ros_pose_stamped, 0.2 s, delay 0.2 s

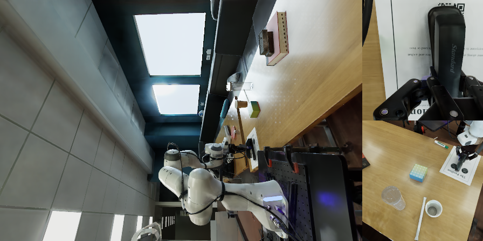R 216 589 39, 0 -1 -100, -33 94 -1, 31. Camera 207 -832 514, 16 99 4, 0 4 -100
pose: {position: {x: 0.2156, y: 0.5886, z: 0.0390}, orientation: {x: 0.166, y: -0.986, z: 0.005, w: 0.002}}
gripper: {position: 0.0309}

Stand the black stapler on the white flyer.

pose: {position: {x: 0.2168, y: 0.5914, z: 0.0333}, orientation: {x: 0.166, y: -0.986, z: 0.004, w: 0.001}}
gripper: {position: 0.0005}
